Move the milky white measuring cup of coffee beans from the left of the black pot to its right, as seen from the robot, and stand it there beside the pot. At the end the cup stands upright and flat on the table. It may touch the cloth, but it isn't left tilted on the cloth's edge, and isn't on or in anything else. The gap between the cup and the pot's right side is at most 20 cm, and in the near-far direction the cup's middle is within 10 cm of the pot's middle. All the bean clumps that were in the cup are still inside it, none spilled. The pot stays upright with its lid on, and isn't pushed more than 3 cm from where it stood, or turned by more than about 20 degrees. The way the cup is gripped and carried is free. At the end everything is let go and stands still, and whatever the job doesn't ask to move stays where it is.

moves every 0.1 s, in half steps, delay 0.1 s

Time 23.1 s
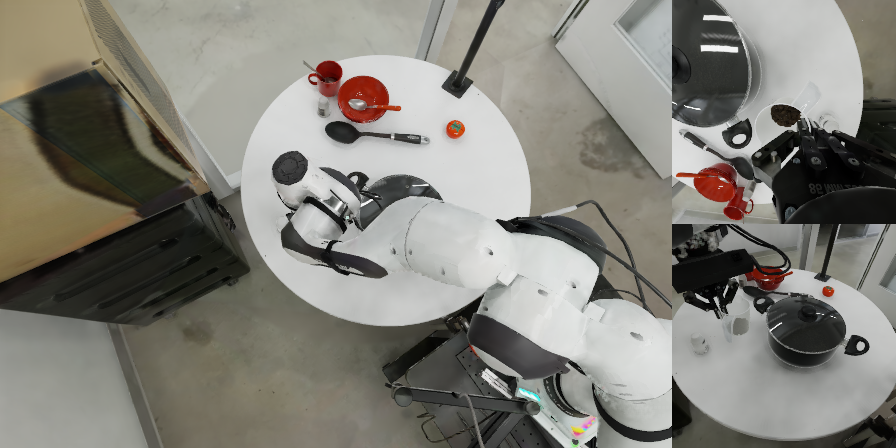C574 R485756327508600503410509457003e565633263

R509430504
R533398507
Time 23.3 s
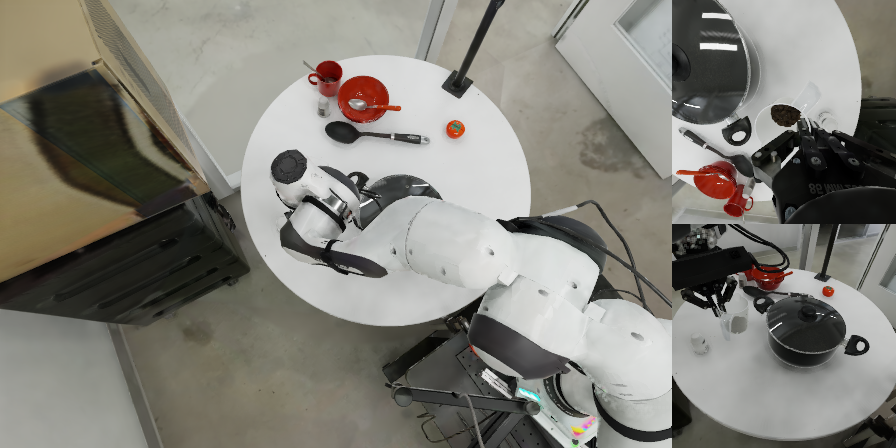C574 R484754327507600504410508457003e566632263

R555376511
R597372522
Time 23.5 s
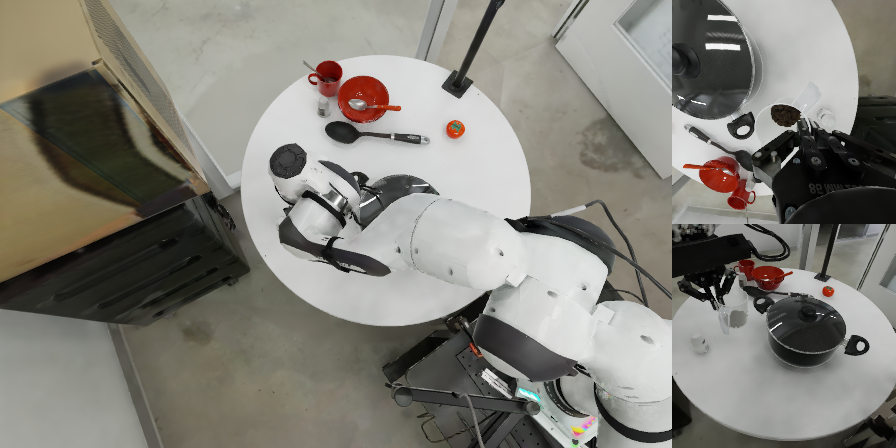C574 R485746329507600505410509458003e568629262

R635378527
R671406534
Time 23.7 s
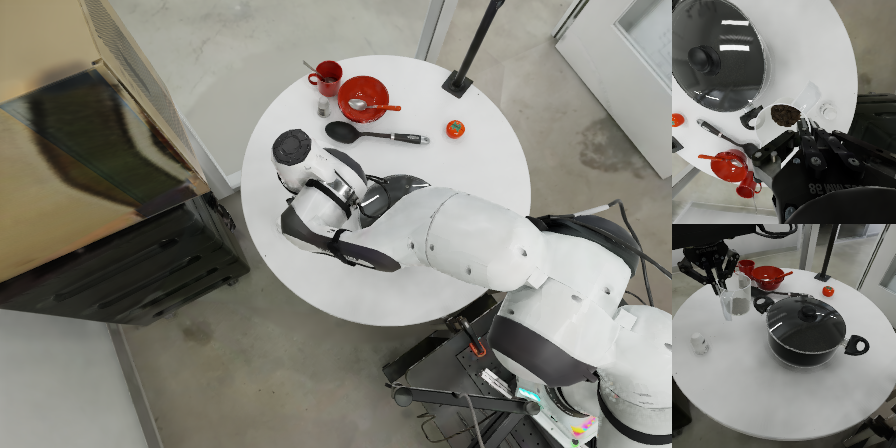C574 R491737333508600506410509458003e572623261

R689430536
R699458535
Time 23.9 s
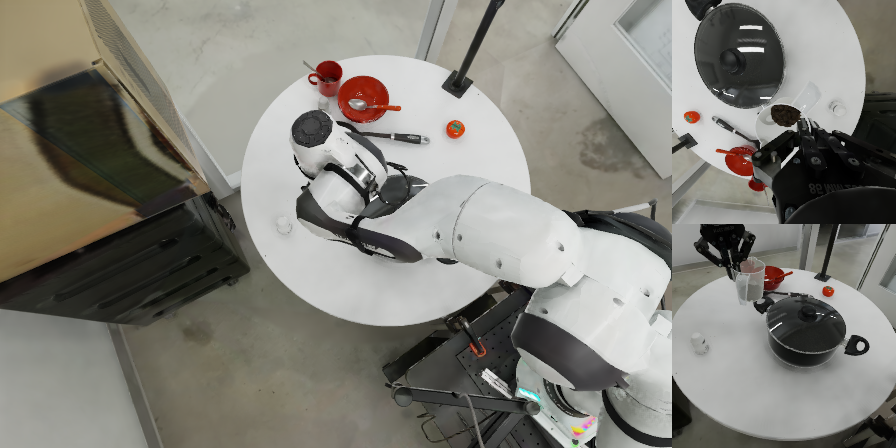C574 R503731338509600505410510458003e579617261

R697478534
R690490534
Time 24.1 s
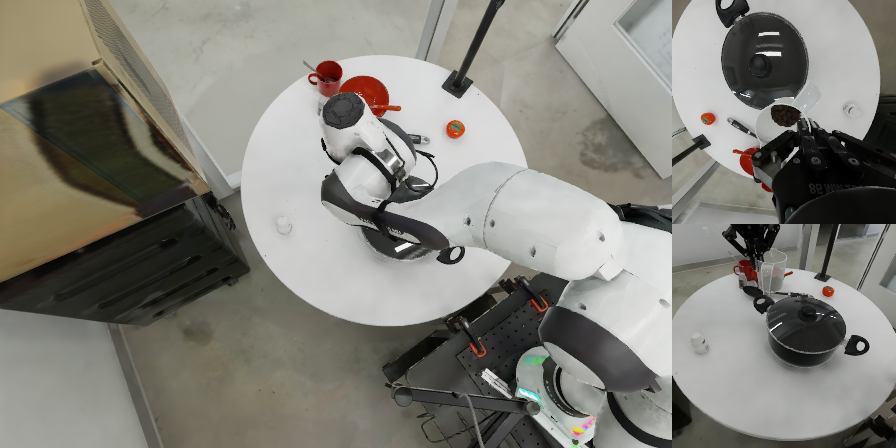C574 R518729343510599504410510459003e585612261

R685498534
R682504534
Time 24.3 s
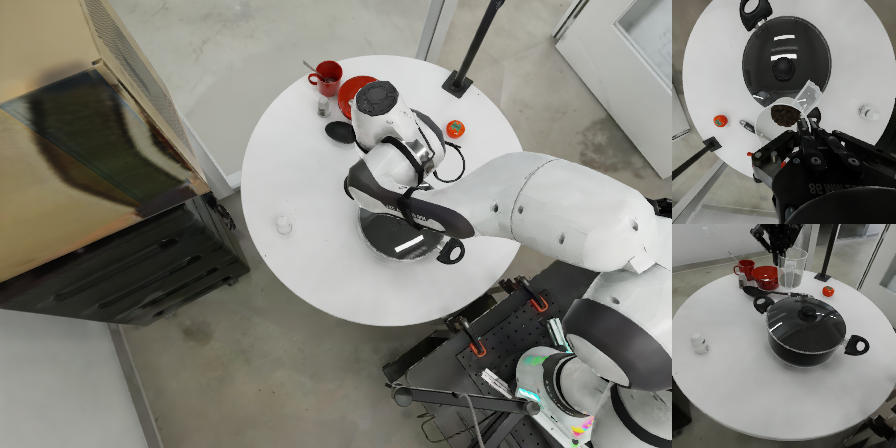C574 R531729347510599503410511459003e590609261

R679508537
R674520536
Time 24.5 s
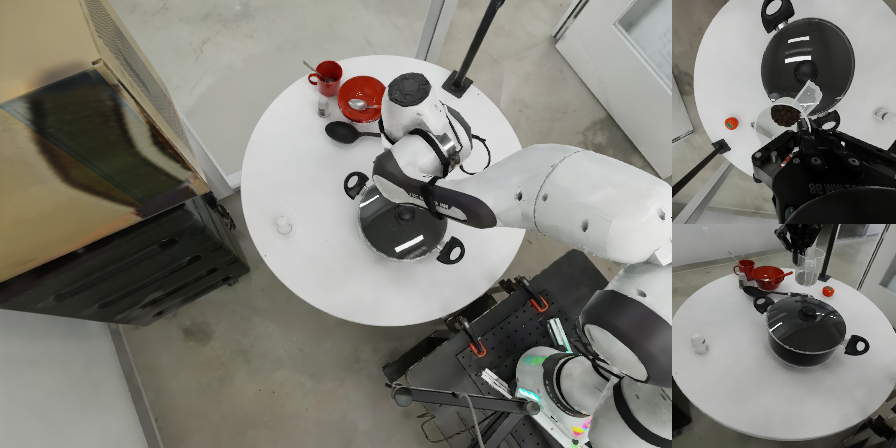C574 R545730352510599503410511459003e594607261

R670532538
R660554536
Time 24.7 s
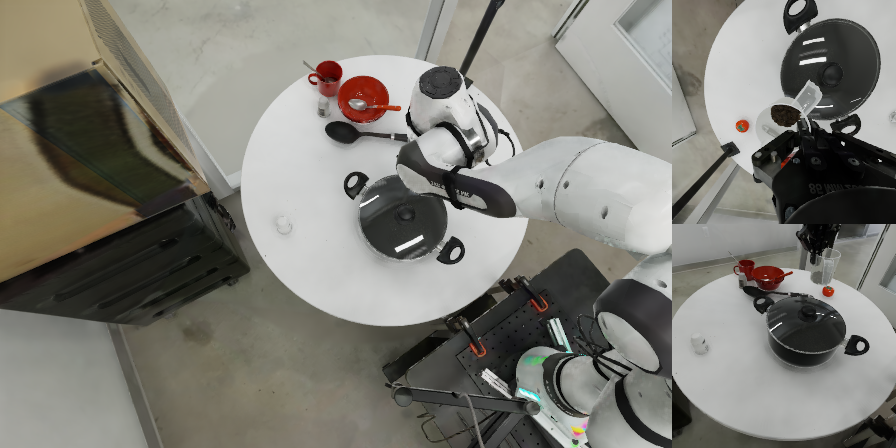C574 R558733356510599503410511458003e598606263

R651570535
R633598533501500506496
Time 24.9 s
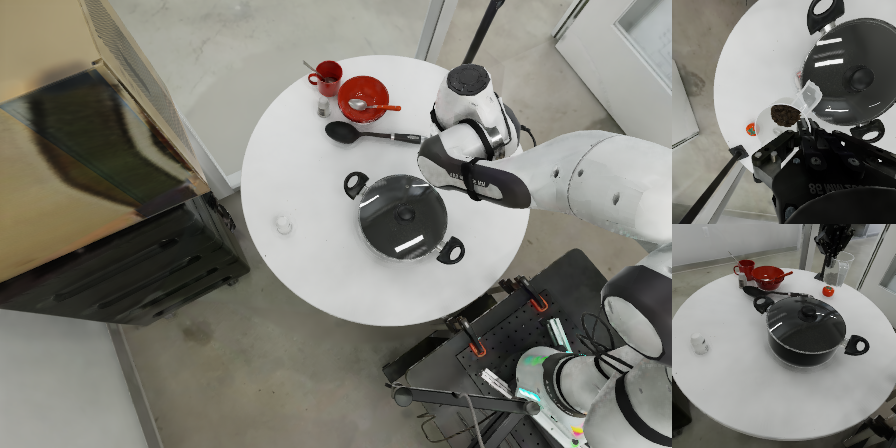C574 R570737359511599503410511458003e600607265

R617622533501500506496
R593638529
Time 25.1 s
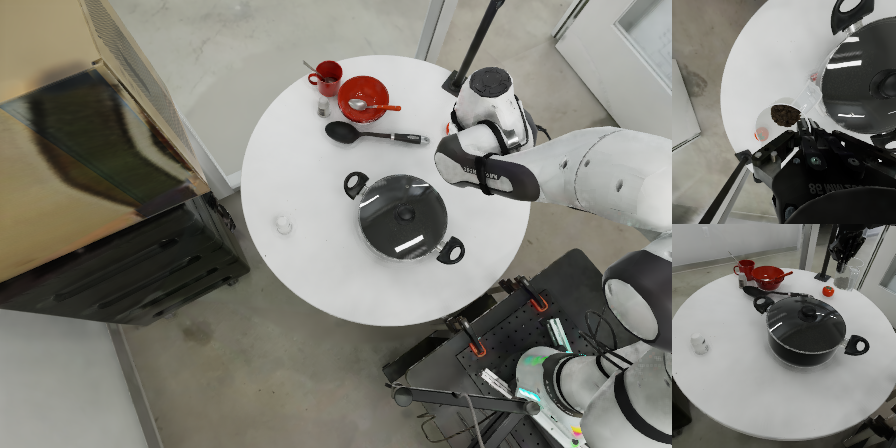C574 R580744362510599504410511458003e601609269

R575644527
R550636523
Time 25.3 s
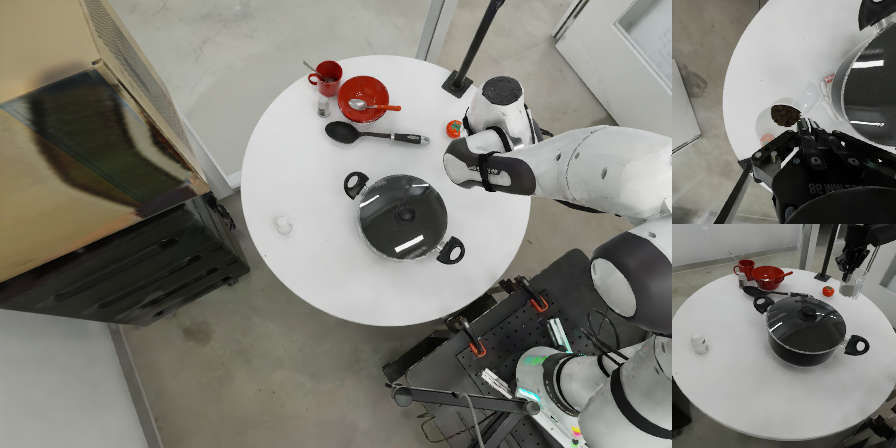C574 R588754364510599504410511458003e600613274

R535626520
R518604521501500506496
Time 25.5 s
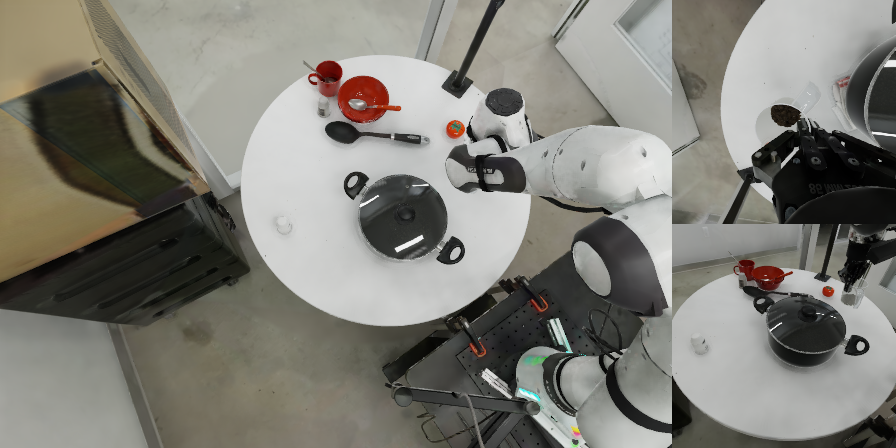C574 R592764364511599503410511457003e599618280

R509588520500502507496
R503568518500502507496
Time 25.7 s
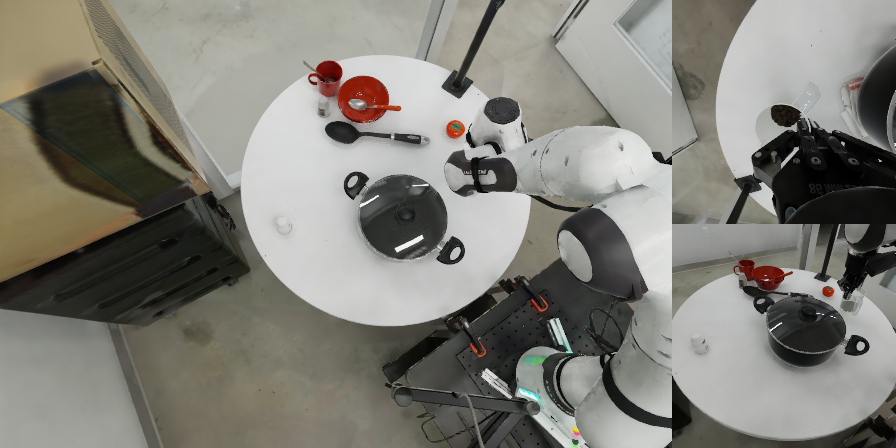C574 R593771365511599503410511457003e598622283

R499554516501502506496
R499540513501502506496
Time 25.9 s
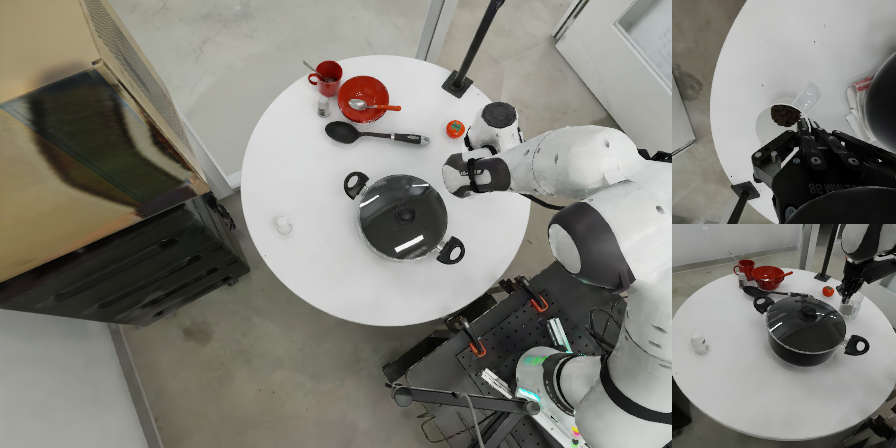C574 R594776365510599503410511457003e597625286

R495532511501502506496
R495522508503502507496
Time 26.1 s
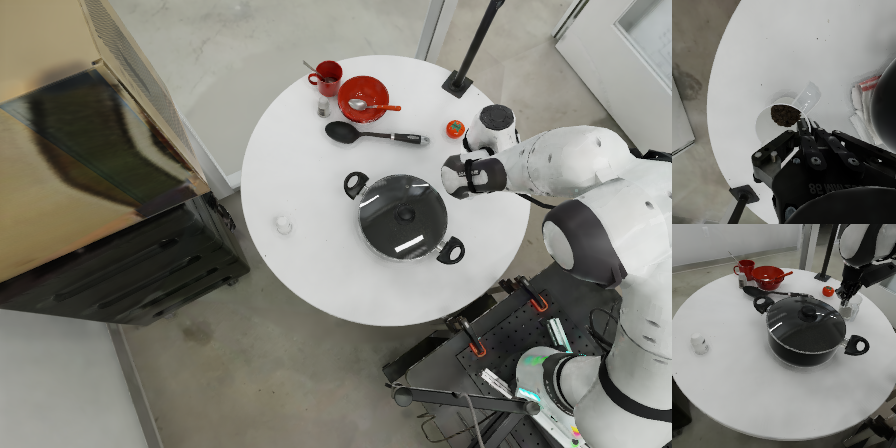C574 R594778365511599503410511457003e597627287

R496516509503502507496
R497512508501502506496
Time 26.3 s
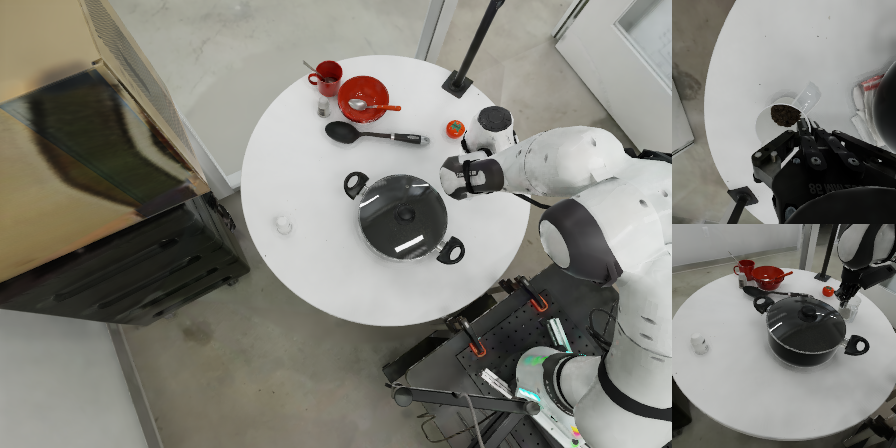C574 R593779366511599503410511457003e596628288

R498508506501502506496
R498506506501502506496
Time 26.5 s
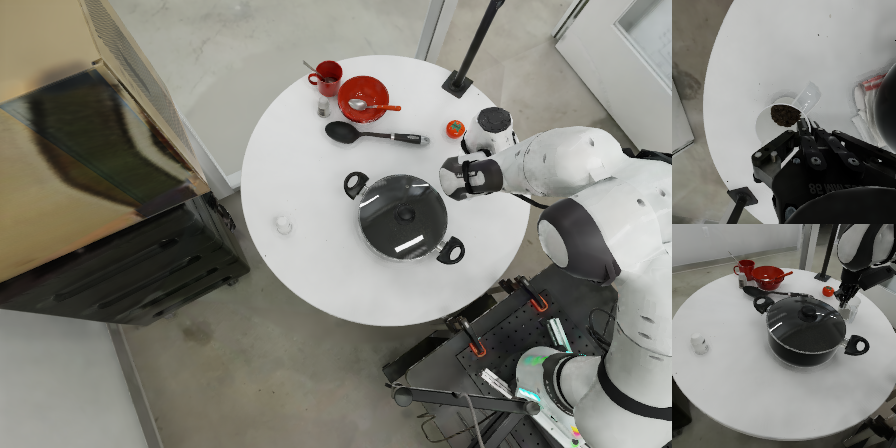C574 R593780366511599503410511457003e596628288

R500504504500502507496
R500504504500502507496
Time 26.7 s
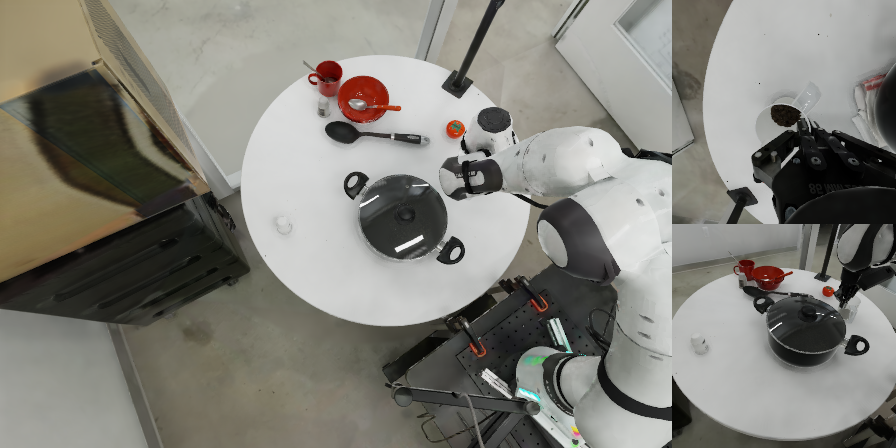C574 R593780366511599503410511457003e596629288

R500504504501502506496
R500504504
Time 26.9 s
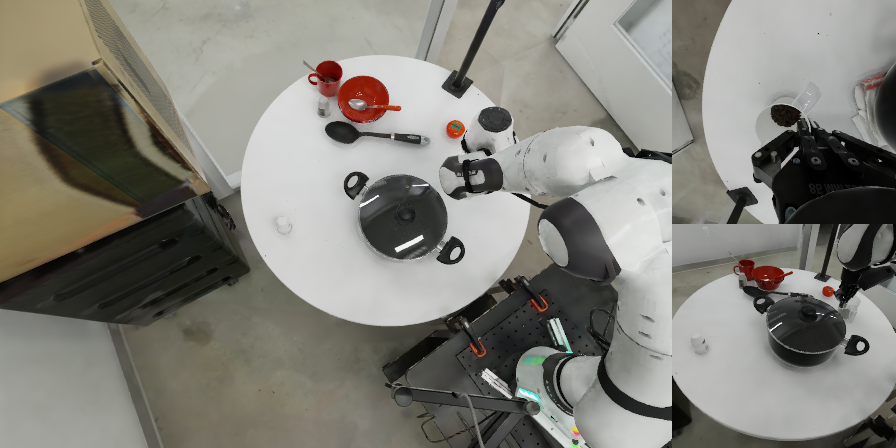C574 R593780366509600503410510457003e597629288

hold
R497504501
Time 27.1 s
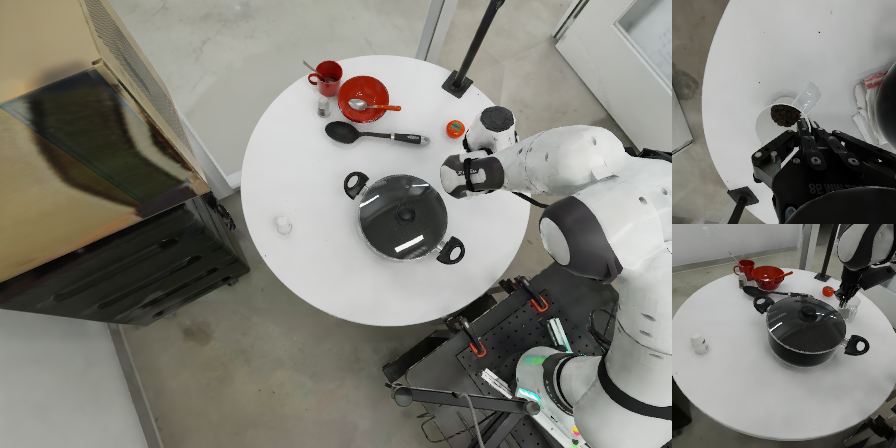C574 R594780367509600504410509457003e597629289

R498504499
R498504499
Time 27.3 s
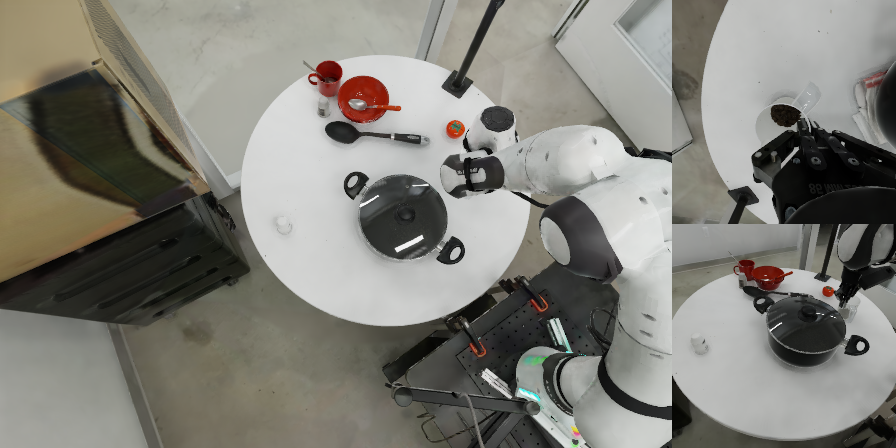C574 R593780367508600504410509458003e597629289

R499504497
R499504497
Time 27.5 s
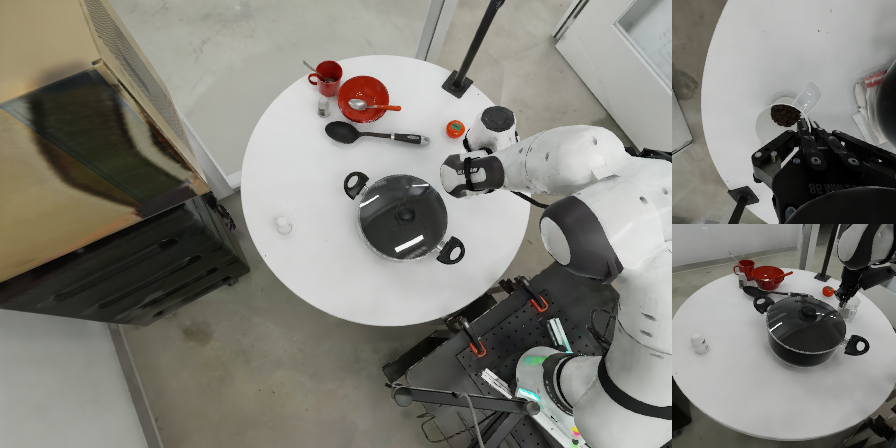C574 R593780367508600504410509458003e597629289

R499504497
R499504497499500502532
R499504497499500502532
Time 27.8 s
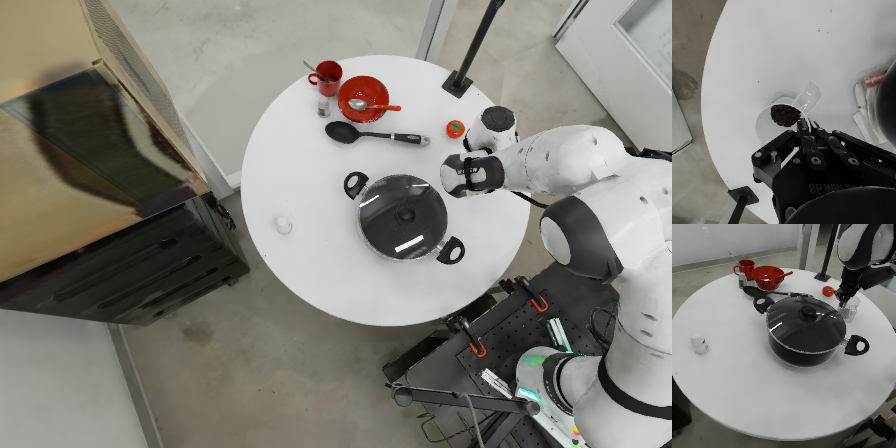C574 R593780367508600504410509458005e597629289

R499502497500500500530
R502498501500500500521
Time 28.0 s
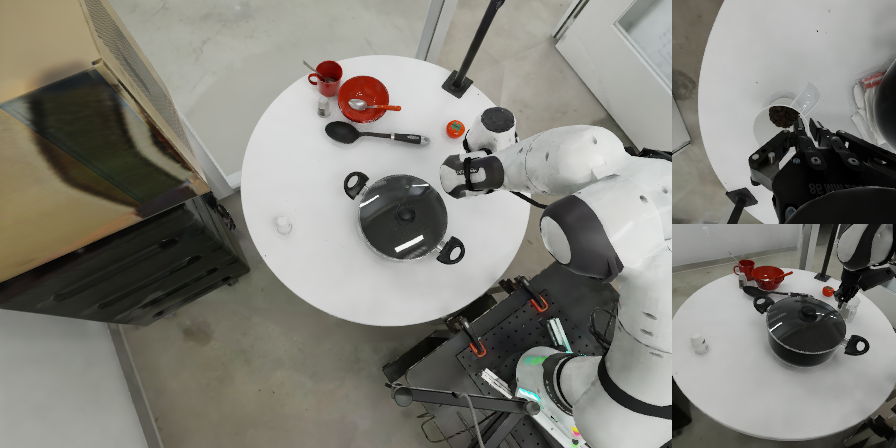C574 R593781366507600503410508457022e597629289

R502492504501500498513
R502492504
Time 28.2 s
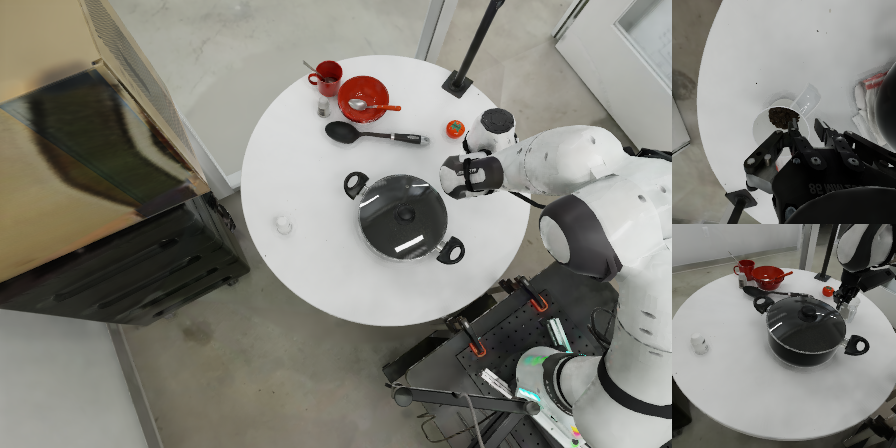C574 R593781366507600503410508457035e597629289

R501492503
R502492501
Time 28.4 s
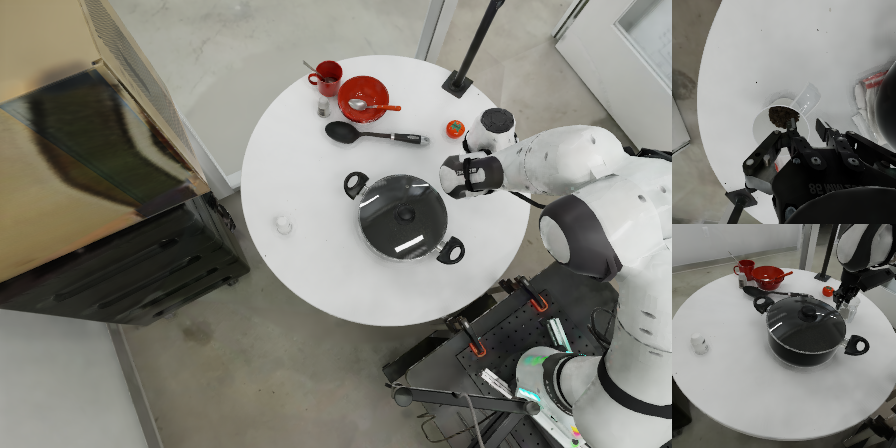C574 R593781367507600504410508457035e597629289

R503494499
R503494499
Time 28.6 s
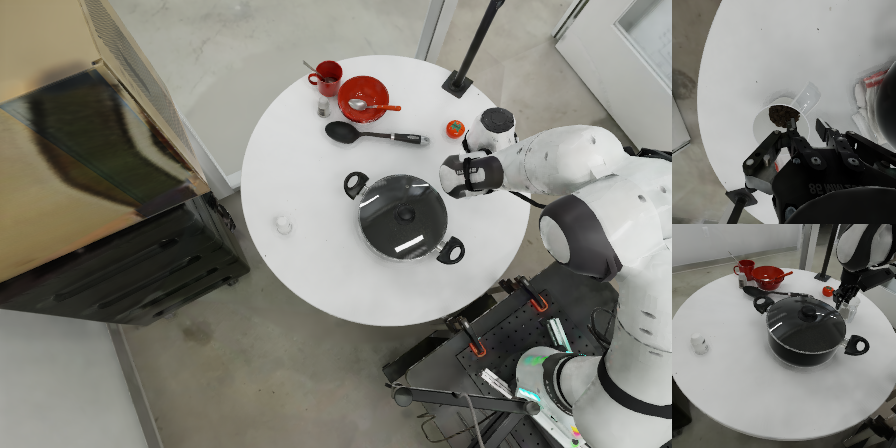C574 R593781367507600504410508458035e597629289

R502494497
R499494497
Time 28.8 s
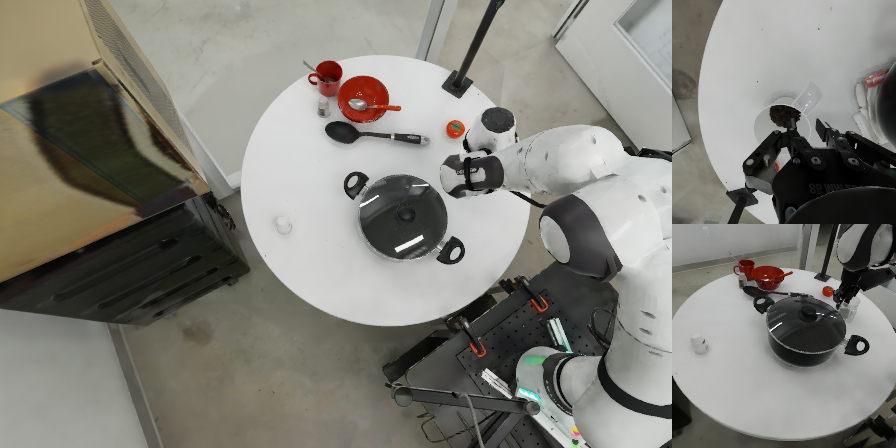C574 R593781367508600504410509458035e597629289

R499496497
R498484496
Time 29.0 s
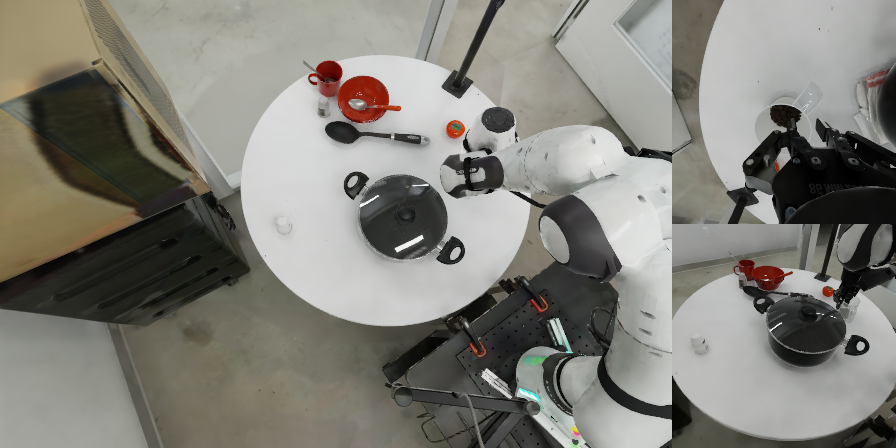C574 R593781367508600504410509457035e597629289

R499474494
R498448492
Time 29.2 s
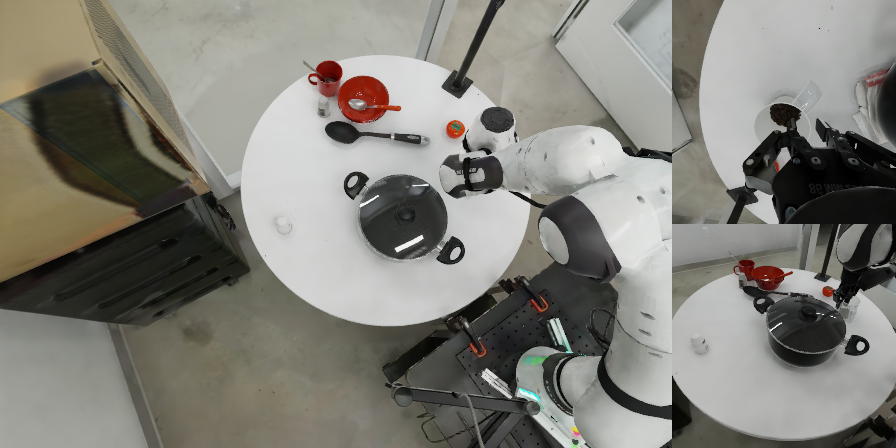C574 R593780368508600505410509457035e597629289

R496426488
R496396483
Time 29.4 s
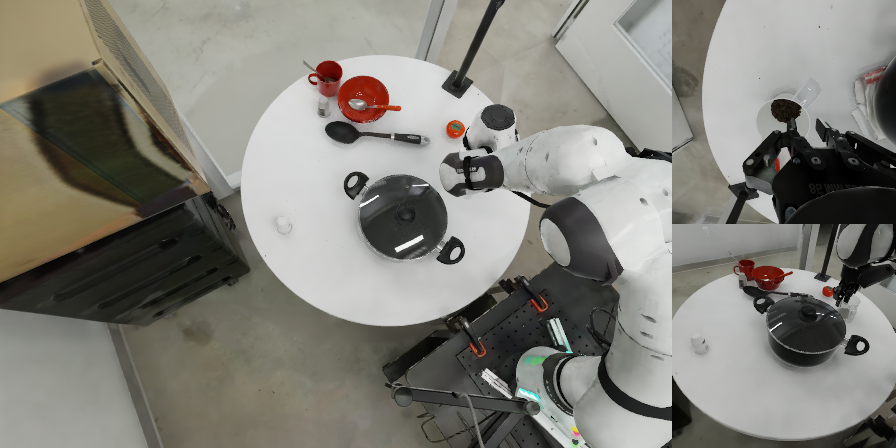C574 R592776369508600505410509457035e597627287

R499374480
R501376477
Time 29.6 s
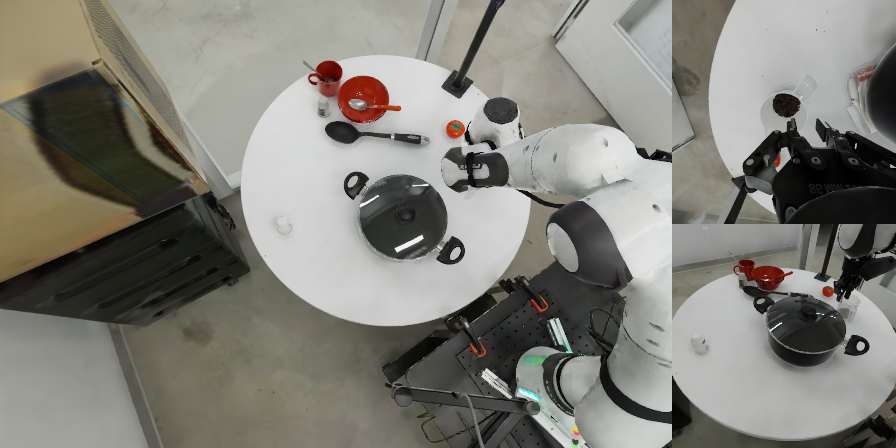C574 R592768369508600505411509456035e598622283

R505386474
R505416474497504501540
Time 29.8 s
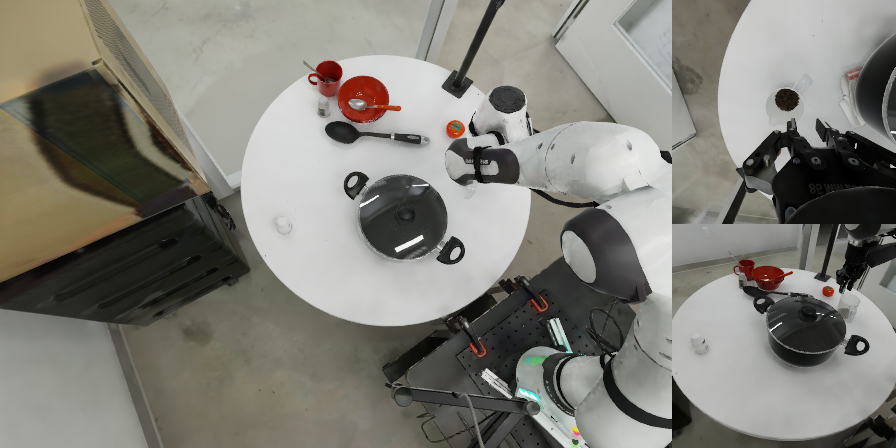C574 R591759369508600505411509456035e600617279

R506442475496504500540
R507470478497504498540
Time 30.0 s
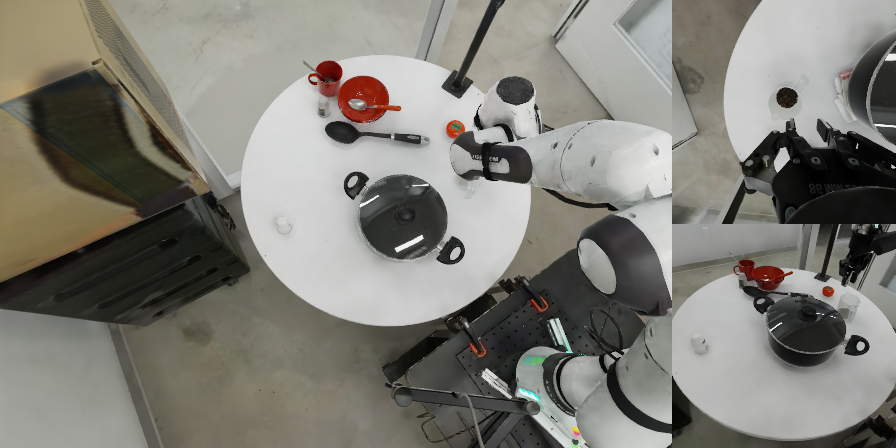C574 R591753368507600505410508456047e601614276

R506488483497504498536
R507498485498504496528
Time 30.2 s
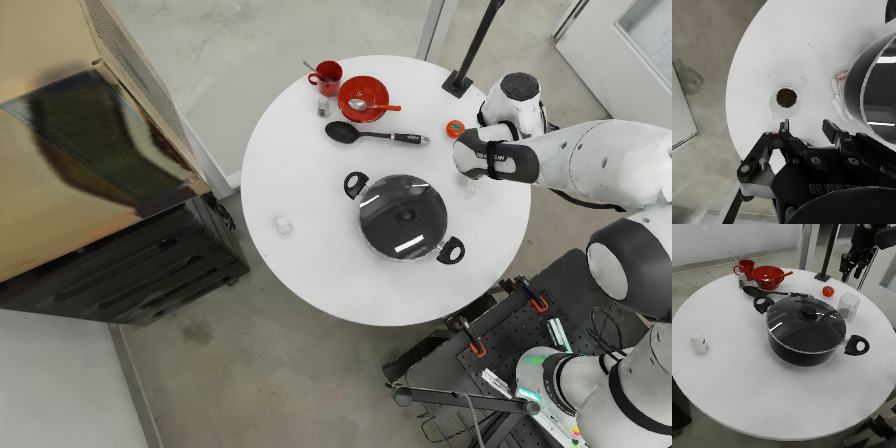C574 R591751368507600505410508456068e602612275

R506502487498504496519
R505502489499504497511
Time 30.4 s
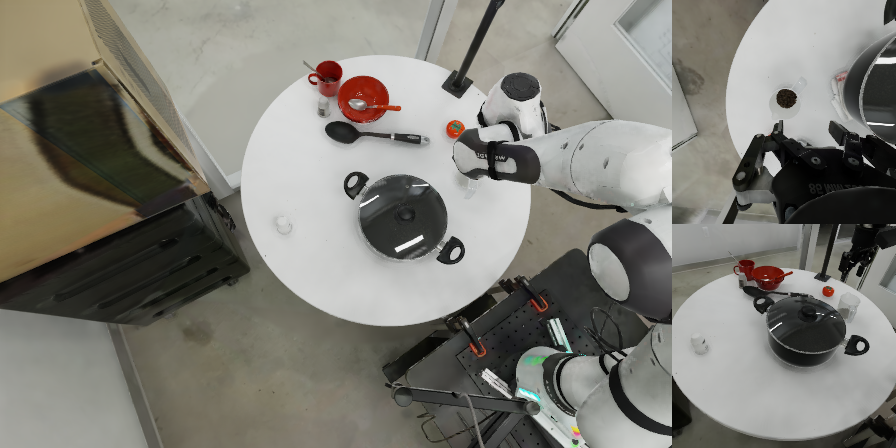C574 R592751367507600504410508457082e602612275

R504500491
R504500493
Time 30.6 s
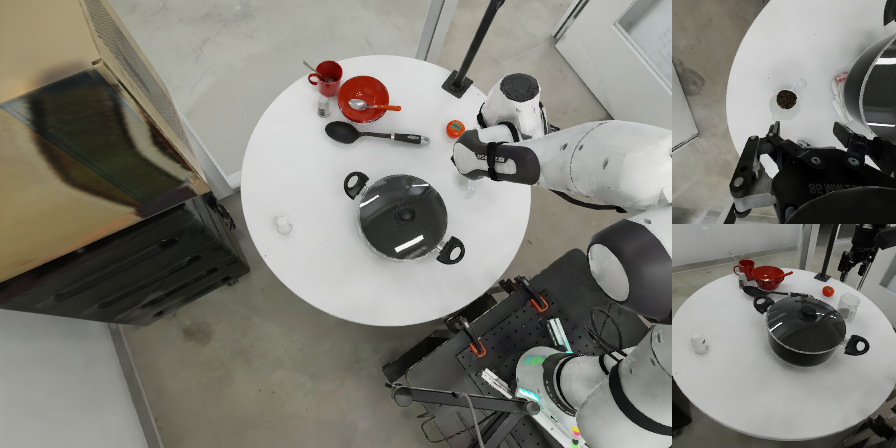C574 R592752367508600504410509457083e602612275

R503498495
R502496497
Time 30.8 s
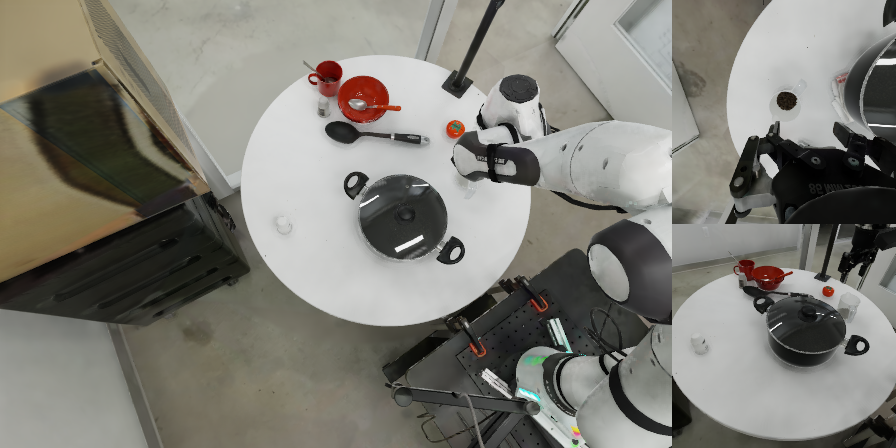C574 R592752366508600504410509458083e602612274

R501496498
hold
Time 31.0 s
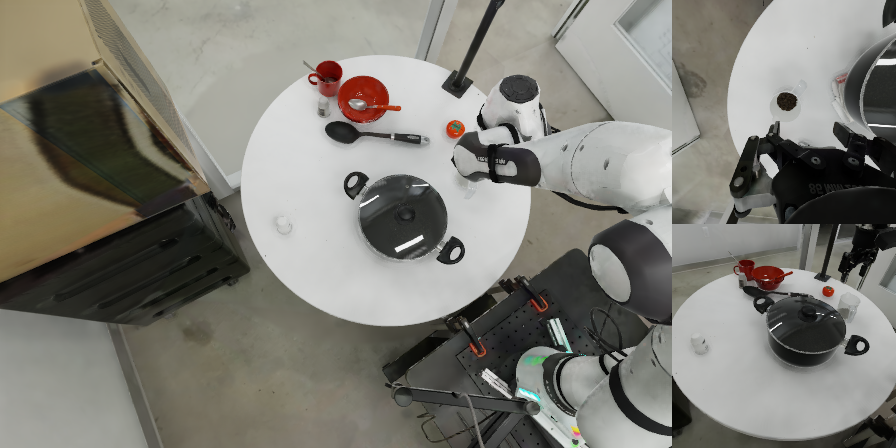C574 R592751366508600504410509458083e602612274

hold
hold
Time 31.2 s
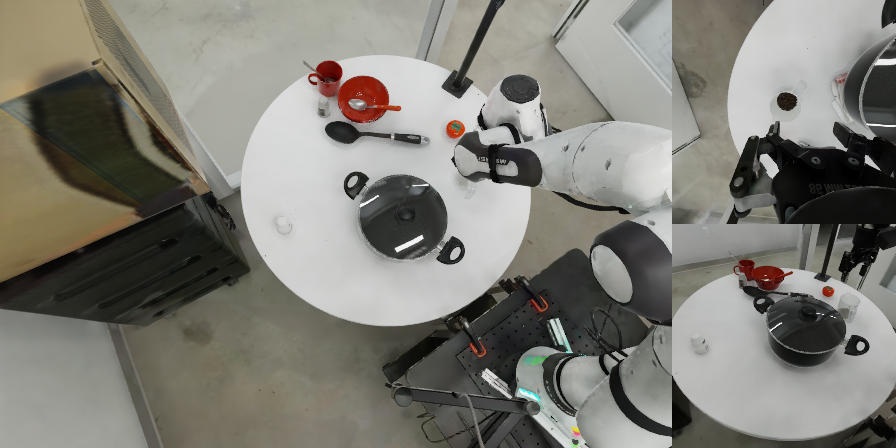C574 R592751366508600504410509458083e602612274

hold
hold
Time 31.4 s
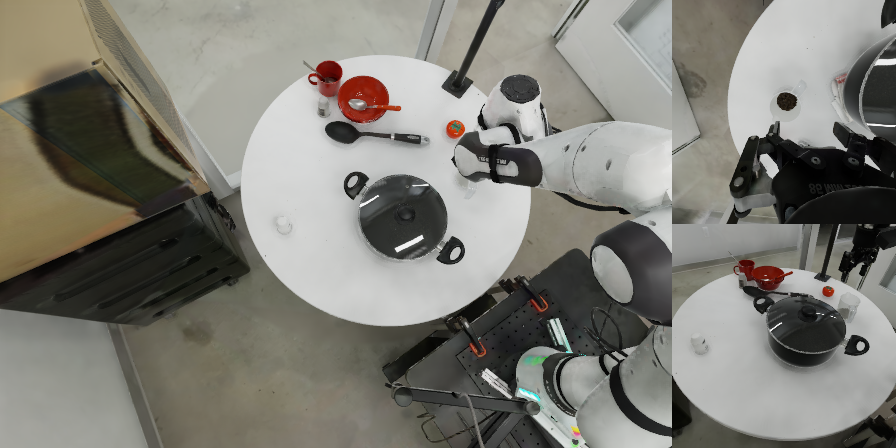C574 R592751366508600504410509458083e602612274

hold
hold
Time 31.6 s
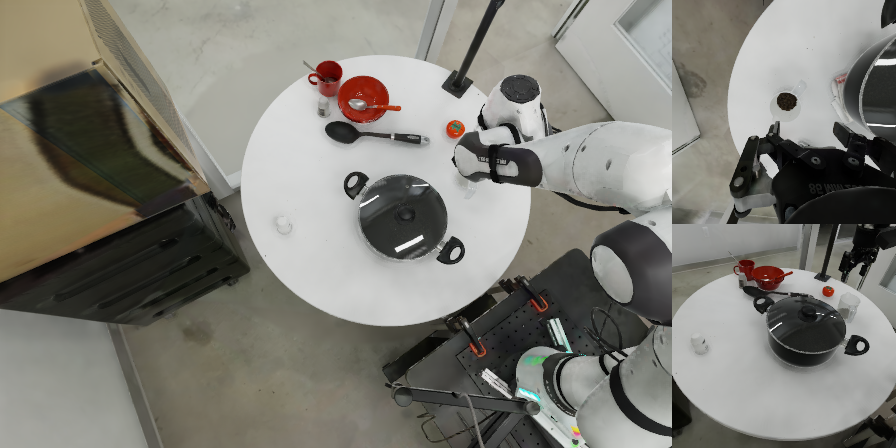C574 R592751366508600504410509458083e602612274

hold
hold
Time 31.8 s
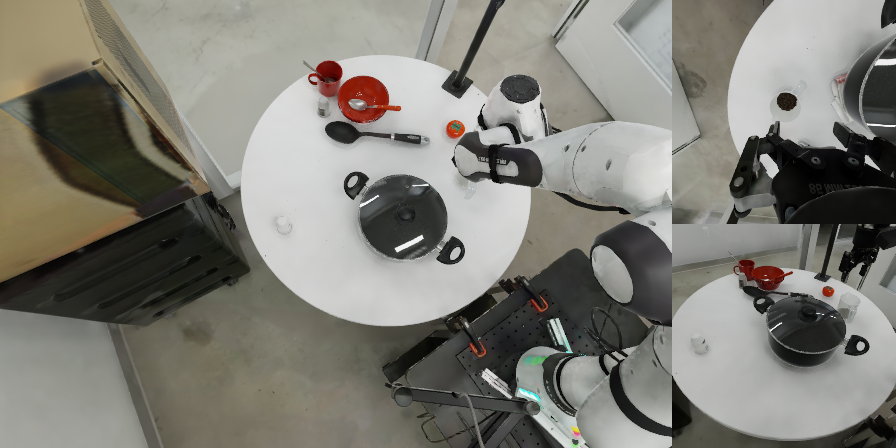C574 R592751366508600504410509458083e602612274

hold
hold
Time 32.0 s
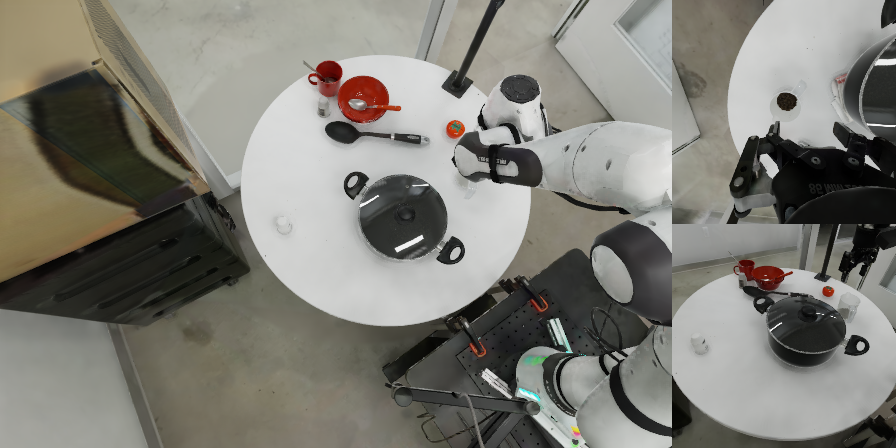C574 R592751366508600504410509458083e602612274

hold
hold
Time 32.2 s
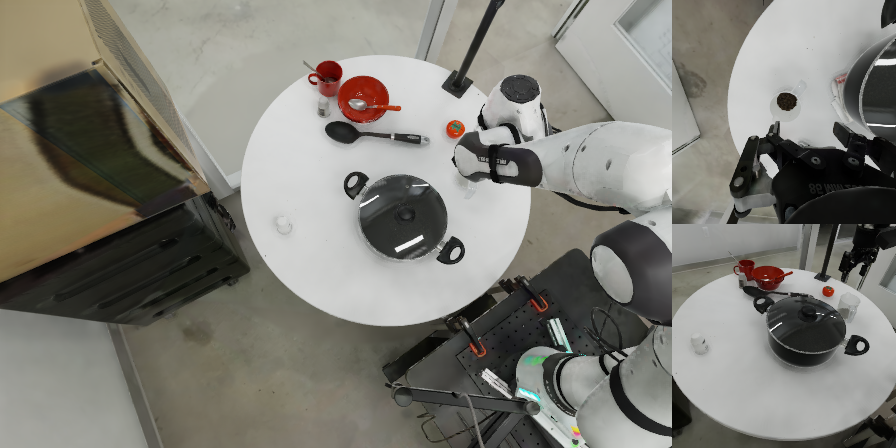C574 R592751366508600504410509458083e602612274

hold
hold
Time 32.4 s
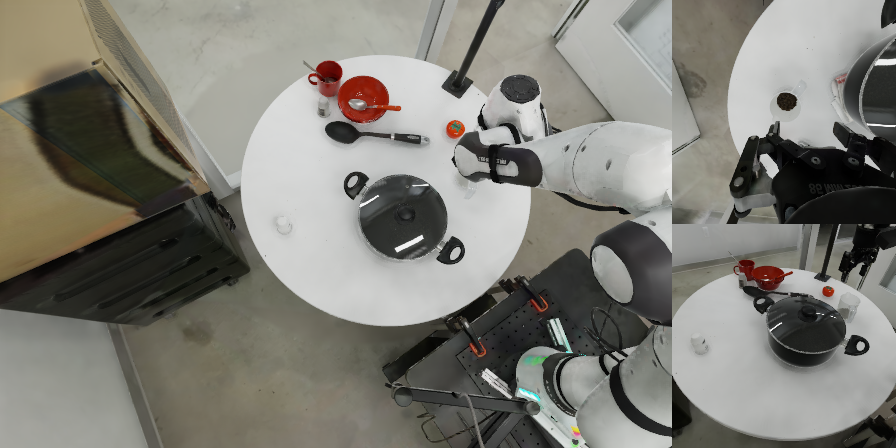C574 R592751366508600504410509458083e602612274

done
